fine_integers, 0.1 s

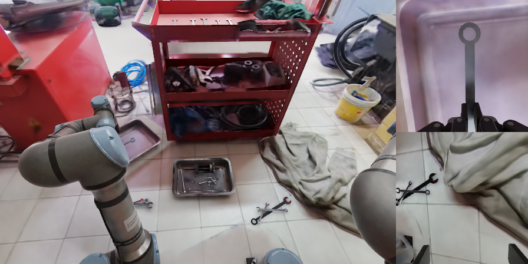R 223 -717 271, 0 38 -93, 0 -93 -38, 88. L 620 397 93, 1 -1 -100, 80 60 0, 11. Camera -106 -15 959, 69 -3 -73, -3 -100 1
22289,-71727,27133,-27524,54,-20,8758,61950,39651,9319,13928,28053,-109,1079

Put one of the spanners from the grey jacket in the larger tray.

22300,-71732,27122,-27519,66,-5,8760,61739,43579,7449,13045,28474,-111,47
